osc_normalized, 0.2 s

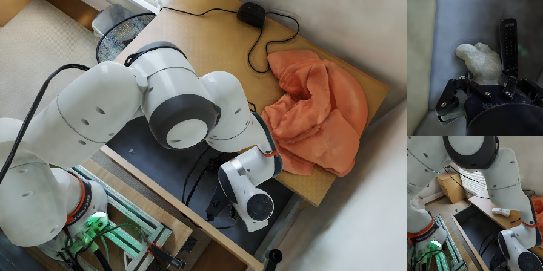R 308 -351 -206, 15 19 -97, 97 18 19, 88. Camera 98 -351 938, 27 19 -94, 57 -82 0

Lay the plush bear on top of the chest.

[-0.002, -0.004, 0.003, 0.003, 0.006, 0.009, -0.10]
